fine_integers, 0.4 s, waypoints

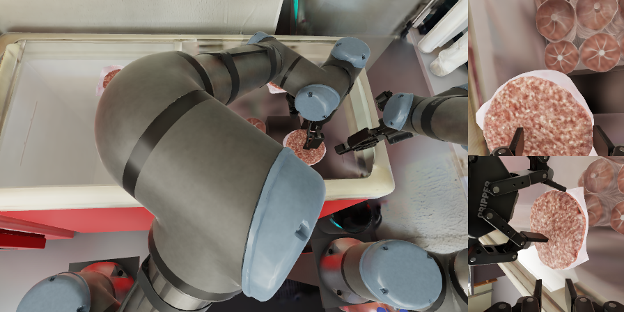R 311 -338 34, -12 78 -62, 10 -61 -79, 26. L 374 -262 -14, -18 3 -98, 97 -15 -18, 71. Camera 56 41 722, 35 -10 -93, -10 -99 7
31050,-33756,3436,-22279,-1779,833,2576,37367,-26195,-1384,-22731,-19541,1770,7050

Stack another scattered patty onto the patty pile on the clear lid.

31060,-33750,3440,-22277,-1785,833,2613,37996,-26320,-1228,-22724,-19548,1771,7021
